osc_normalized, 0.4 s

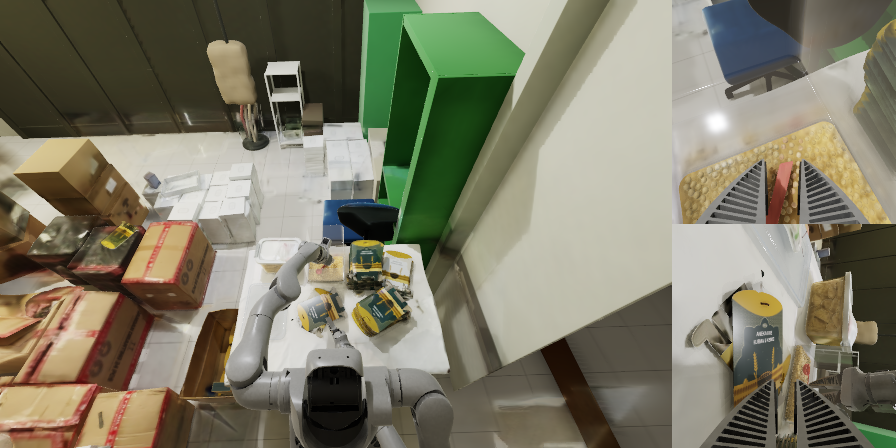R 341 37 98, 83 36 -43, 39 17 90, 18. L 713 37 34, 41 -18 -89, -40 -92 0, 32. Camera -113 -15 1388, 63 0 -78, -2 -100 -2

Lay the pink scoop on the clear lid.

[0.000, 0.000, 0.000, 0.000, 0.000, 0.000, 0.67, -0.005, 0.007, -0.003, 0.001, 0.005, 0.001, 0.45]
